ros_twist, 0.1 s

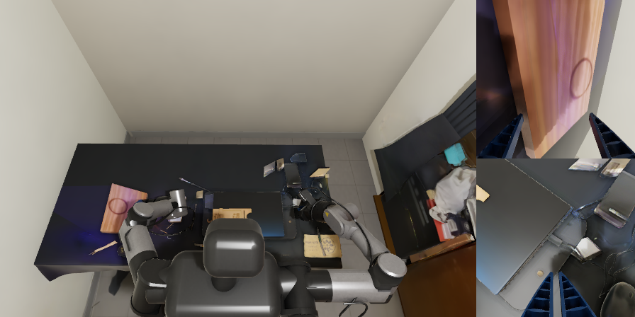R 368 -334 158, 40 35 -85, 66 -75 0, 6. L 410 460 50, 11 82 -57, -2 57 82, 70. Camera -96 -41 1402, 51 0 -86, 1 -100 0

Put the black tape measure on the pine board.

right_twist: {linear: {x: 0.000, y: 0.000, z: 0.000}, angular: {x: 0.00, y: 0.00, z: 0.00}}
right_gripper: {position: 0.006}
left_twist: {linear: {x: -0.103, y: -0.062, z: 0.094}, angular: {x: -0.50, y: 0.02, z: 0.36}}
left_gripper: {position: 0.070}
